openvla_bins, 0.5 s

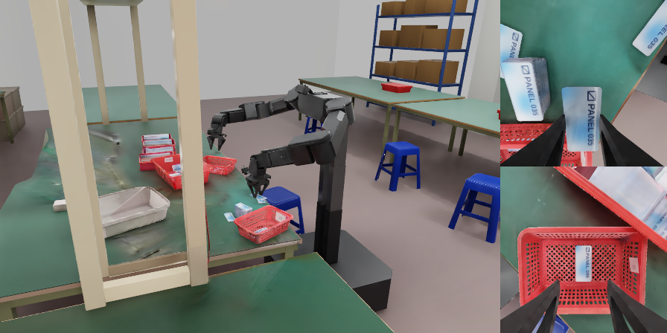R -208 -108 2238, -14 99 0, -93 -13 36, 49. L 34 128 1722, -3 92 39, 74 -24 63, 34. Camera 807, 0 -94 -34

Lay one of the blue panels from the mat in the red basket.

128 127 128 128 128 128 127 145 138 74 128 129 128 60
